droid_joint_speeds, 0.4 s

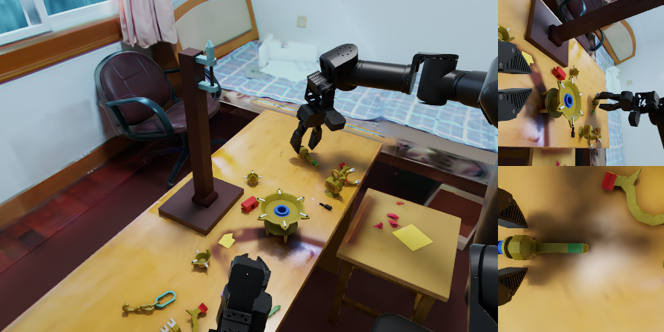R joints -68 -46 63 -49 39 -53 73, 561 -385 37, 14 -9 -99, 53 85 0, 51. L joints 22 53 17 -120 30 9 -53, 396 208 162, 44 -82 -38, -90 -39 -19, 19. Camera 149 592 760, 43 -66 -61, -84 -55 0

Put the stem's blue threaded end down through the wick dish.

[-0.01, 0.05, 0.03, 0.11, 0.09, -0.03, -0.11, 0.54, 0.00, 0.00, 0.00, 0.00, 0.00, 0.00, 0.00, 0.82]
